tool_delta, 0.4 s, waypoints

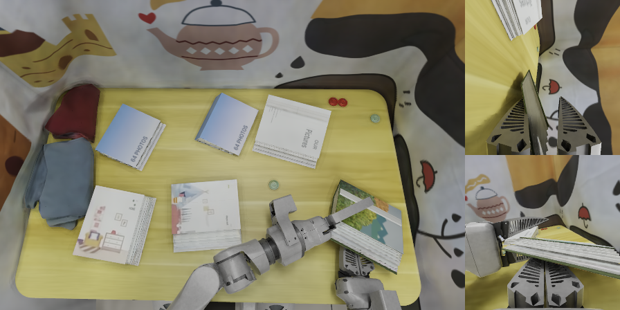R 282 746 59, 2 21 98, 98 20 -6, 0. L 294 712 110, 90 17 40, 15 -99 7, 81. Camera 780, -1 94 33, 100 2 0

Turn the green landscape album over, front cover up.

R514501503501501500500 L503491499503501500505
